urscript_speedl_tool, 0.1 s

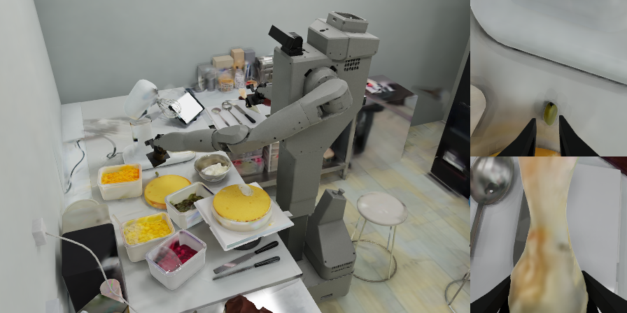R 99 1243 2413, -34 76 56, 86 1 51, 54. L -411 1246 1745, -30 88 37, 78 0 63, 20. Camera 1321, 0 56 83, 100 0 0

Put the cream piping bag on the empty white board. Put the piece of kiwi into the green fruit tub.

speedl(in_tool([0.008, 0.107, 0.088, -0.18, 0.04, 0.25]), a=5) # right
rq_move(106) # right
speedl(in_tool([0.000, 0.000, 0.000, 0.00, 0.00, 0.00]), a=5) # left
rq_move(198) # left
